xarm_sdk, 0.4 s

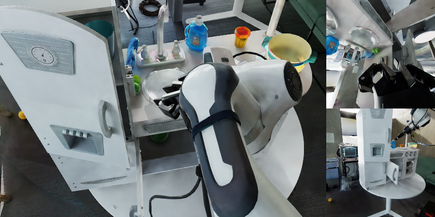R 600 -215 576, 66 38 -64, -55 83 -7, 41. Camera 151 -1 1200, 54 -25 -81, -44 -90 -1
arm.set_servo_cartesian([600.4, -214.5, 576.0, -174.0, 49.7, -141.9])
arm.set_gripper_position(392)

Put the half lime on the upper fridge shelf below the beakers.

arm.set_servo_cartesian([671.0, -208.2, 525.3, -173.0, 49.8, -129.9])
arm.set_gripper_position(385)
